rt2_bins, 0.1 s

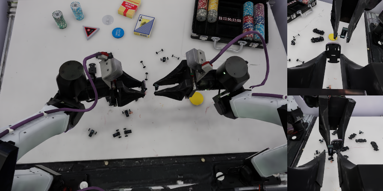R 246 -33 186, -2 100 7, 100 2 -1, 28. L 255 21 168, 14 -99 -8, -98 -15 16, 28. Camera -24 28 803, 37 -2 -93, -7 -100 0

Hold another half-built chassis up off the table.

0 128 131 128 128 127 128 254 127 128 129 125 127 126 255
